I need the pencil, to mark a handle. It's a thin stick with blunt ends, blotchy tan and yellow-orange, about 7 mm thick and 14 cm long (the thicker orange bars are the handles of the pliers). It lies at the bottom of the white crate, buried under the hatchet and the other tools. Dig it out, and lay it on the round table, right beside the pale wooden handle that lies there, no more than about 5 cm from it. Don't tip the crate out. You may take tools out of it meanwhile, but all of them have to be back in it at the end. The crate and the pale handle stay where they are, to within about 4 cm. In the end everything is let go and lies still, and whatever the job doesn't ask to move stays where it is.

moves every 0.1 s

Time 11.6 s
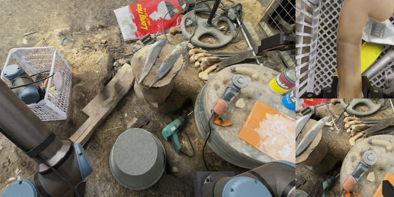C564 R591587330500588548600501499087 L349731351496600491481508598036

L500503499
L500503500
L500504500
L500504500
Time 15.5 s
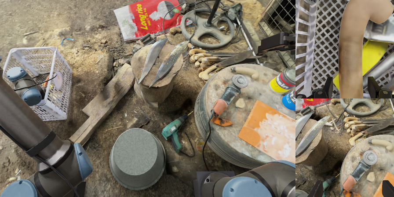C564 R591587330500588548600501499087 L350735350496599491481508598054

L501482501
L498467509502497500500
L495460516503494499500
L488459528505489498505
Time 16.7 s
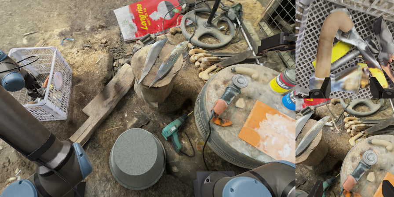C564 R591587330500588548600501499087 L344714364500600500462500593060

hold
L499501501
L497502504499497501500
L494504509499492502500
L492507514499486503500
L489509519499483503500
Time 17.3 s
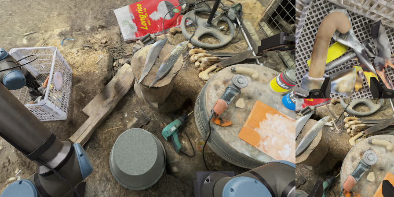C564 R591587330500588548600501499087 L342715368498600499452499588060

L487511523499480504500
L486512525500478504500
L487514526500476505500
L486515529501474505500
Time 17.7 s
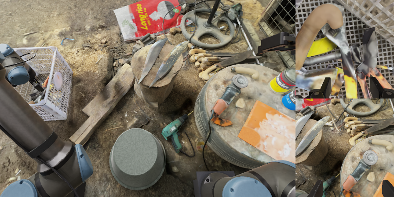C564 R591587330500588548600501499087 L337719377493600498430496571060

L487515530501473506500
L488516529501473505500
L489515528502475506500
L490516526502476505500
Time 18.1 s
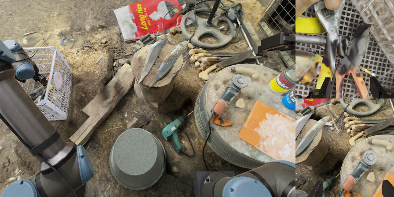C564 R591587330500588548600501499087 L333725388487599497411489544060

L492515524502478505500
L494513521502481504500
L496511517502484503500
L497509512502488503500
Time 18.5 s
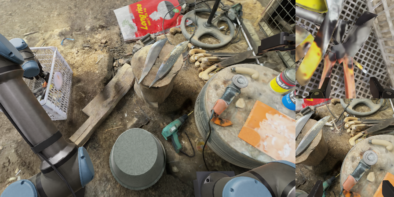C564 R591587330500588548600501499087 L331729395483598496404484522060

L498506508501492502500
L500503503500497501500
L500501502
hold
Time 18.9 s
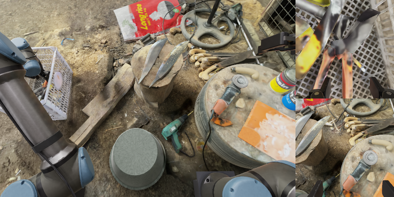C564 R591587330500588548600501499087 L331729396482598496403483517060

hold
L500502500
L500502500
hold
hold
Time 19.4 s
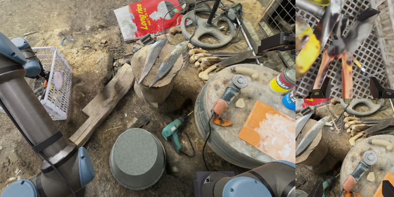C564 R591587330500588548600501499087 L331730397482598496403483517060

hold
L500504499500500500474
L500508499500500500474
L500510499501500500474
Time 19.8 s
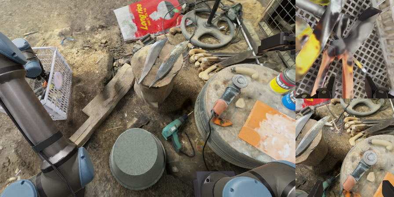C564 R591587330500588548600501499087 L331731396482598496403483517040

L500509499501500500488
L499508499
L499508498
L499507498
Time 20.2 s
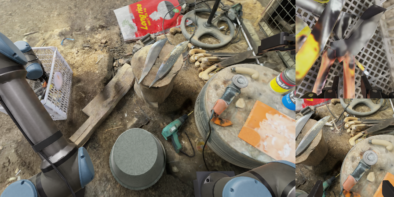C564 R591587330500588548600501499087 L331734396482598496403483517035

L500504499
L500504500
L499504500
L499505500
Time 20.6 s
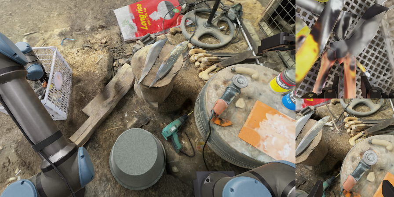C564 R591587330500588548600501499087 L331736396482598496403483517035

L499504500
L499504500
L499503500
L499503500
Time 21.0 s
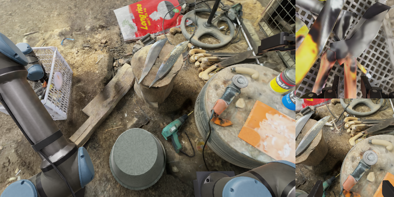C564 R591587330500588548600501499087 L330737396482598496403483517035

L499502500
L498503500
L498502500
L499503500
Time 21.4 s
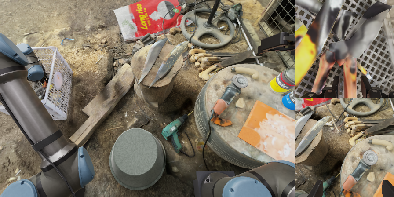C564 R591587330500588548600501499087 L330738396482598496403483517035

L499502500
L499503500
L499503500
L499503500
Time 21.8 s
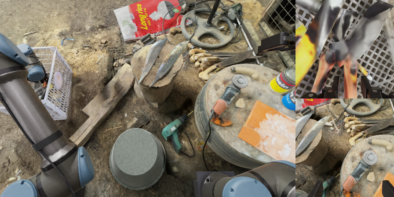C564 R591587330500588548600501499087 L330739396482598496403483517035

L499503500
hold
hold
hold
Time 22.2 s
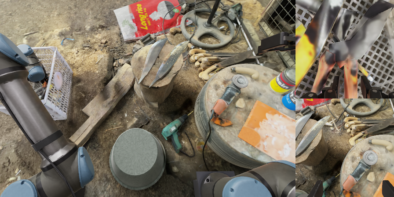C564 R591587330500588548600501499087 L330740396482598496403483517035

hold
L499499500500500500466
L499500500500500500466
L500500500500500500466
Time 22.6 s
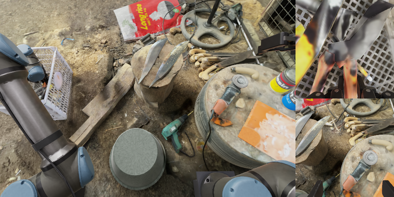C564 R591587330500588548600501499087 L330740396482598496403483517020

L500500500500500500480
L500500500500500500481
L500500500500500500481
L500500500500500500481
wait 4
L500489501
L499479503
L502460504
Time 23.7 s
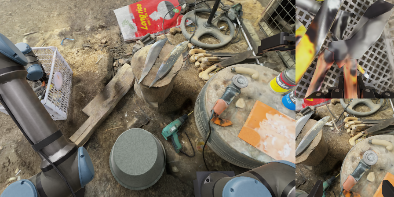C564 R591587330500588548600501499087 L330735396482598496403483517020

L505450505
L506452504
L505464503
L503482501
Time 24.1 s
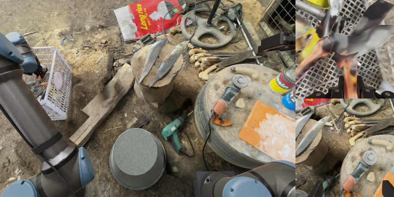C564 R591587330500588548600501499087 L331721397482598496403483517020

L502491500
hold
hold
L500498501
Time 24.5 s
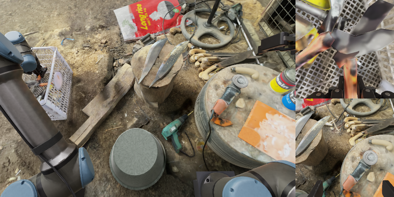C564 R591587330500588548600501499087 L332720397482598496403483517020

L500498501
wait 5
L501500500500498499490
L502502500499492496490
L505504501498485493490
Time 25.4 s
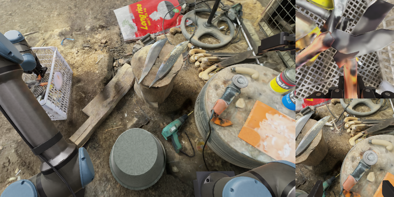C564 R591587330500588548600501499087 L332720398485599495402485512020

L507506501497477490490
L511507500496473488490
L512505499494470487490
L513503498493470488490
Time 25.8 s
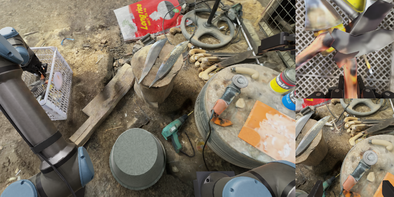C564 R591587330500588548600501499087 L336721398502599486402499479020

L512501498492472489490
L510500498493477492490
L506500499495485494490
L503502498498494498490
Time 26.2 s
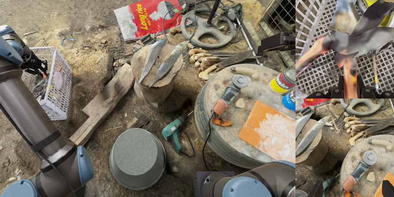C564 R591587330500588548600501499087 L339720397515597481411505454020

L501502499
L501503499
hold
hold
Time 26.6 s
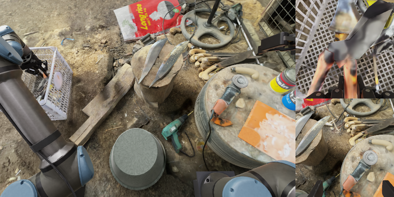C564 R591587330500588548600501499087 L339720397515597481411505454020

hold
hold
hold
L514510502500498499490
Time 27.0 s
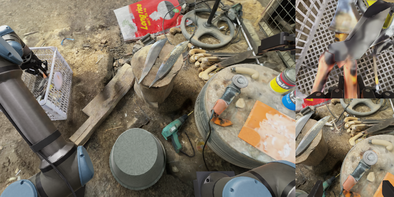C564 R591587330500588548600501499087 L340721397515597481411505454020

L540525506502496499490
L552531506502495499490
L535520503
L511506500
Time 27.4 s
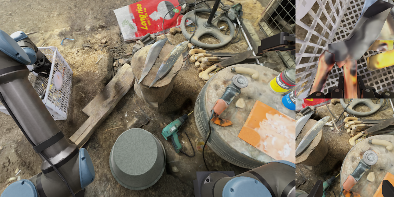C564 R591587330500588548600501499087 L353728398517597484414507450020

L500501500
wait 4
L500501500
L500502500
L500503500
L500503500
L500503500
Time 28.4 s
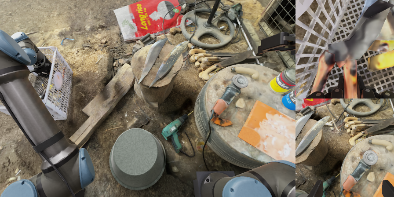C564 R591587330500588548600501499087 L353729398517597483414507450020

L500502500
L500503500
L500503500
L500503500
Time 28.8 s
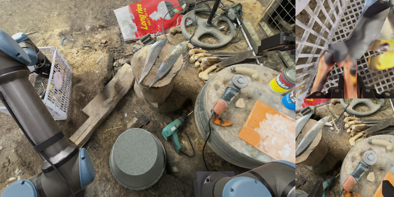C564 R591587330500588548600501499087 L353730398517597483414507450020

L499503501
L499503501
L500503500
L500502500
